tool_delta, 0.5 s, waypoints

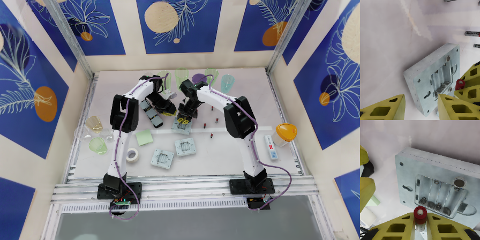R -3 908 539, -42 89 -18, 91 39 -16, 9. L -52 913 586, 61 76 -25, 66 -65 -38, 29. Camera 971, -1 86 52, 100 1 0

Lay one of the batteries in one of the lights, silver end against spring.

R502498514501500501491 L500500500500500500501
